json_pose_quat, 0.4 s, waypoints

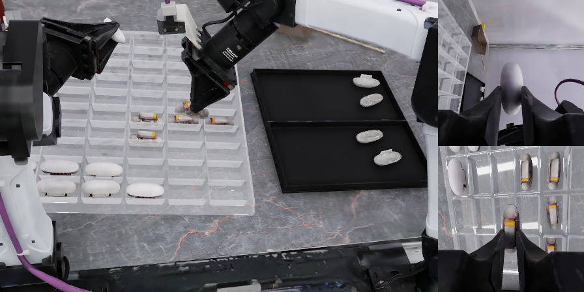R 299 72 125, -10 63 -77, 98 -9 -20, 14. L 399 214 181, 90 -43 -2, 2 0 100, 22. Camera -266 190 713, 61 -20 -77, -12 -98 16
{"right": {"position": [0.299, 0.072, 0.125], "rotation": [0.291, -0.716, -0.609, -0.179], "gripper": 0.014}, "left": {"position": [0.399, 0.214, 0.181], "rotation": [0.595, 0.602, 0.382, 0.371], "gripper": 0.022}}

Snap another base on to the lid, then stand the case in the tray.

{"right": {"position": [0.310, 0.055, 0.145], "rotation": [0.407, -0.759, -0.461, -0.215], "gripper": 0.000}, "left": {"position": [0.394, 0.205, 0.181], "rotation": [0.599, 0.607, 0.375, 0.364], "gripper": 0.000}}
